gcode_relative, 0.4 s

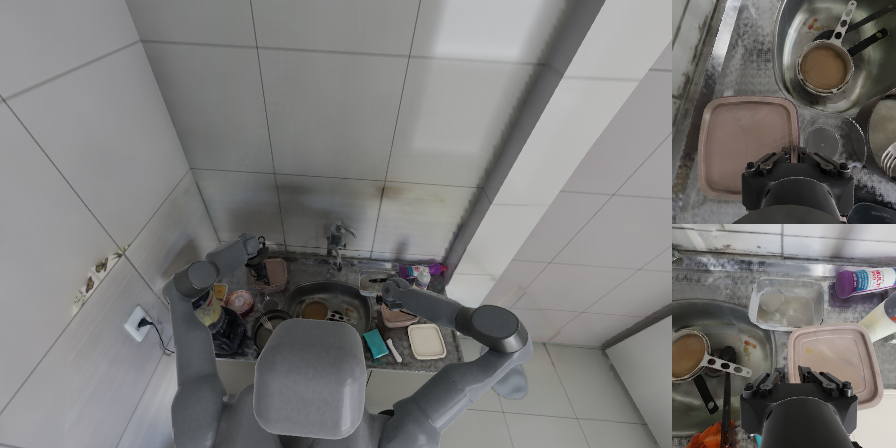R 532 -262 266, 36 2 -93, 9 -100 1, 23. L 610 268 224, 2 -20 -98, -97 -24 3, 10. Camera -97 -69 1400, 69 3 -72, 7 -100 3

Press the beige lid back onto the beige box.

T1 G91 G1 X0.0 Y0.0 Z0.0 A0.0 B0.0 C0.0 S24.4
T2 G91 G1 X0.5 Y-0.6 Z2.9 A-0.1 B0.0 C-0.3 S24.4
